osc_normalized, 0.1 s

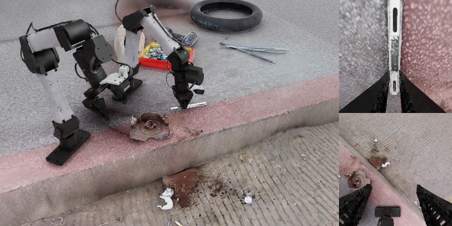R 279 -282 312, 48 -1 -88, -2 -100 1, 94. L 314 199 24, 8 8 -99, 70 -71 0, 21. Camera 754 -940 881, -33 73 -59, 91 41 0

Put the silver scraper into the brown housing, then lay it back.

[0.000, 0.000, 0.000, 0.000, 0.000, 0.000, -1.00, 0.003, 0.000, -0.011, 0.000, 0.000, 0.000, 1.00]
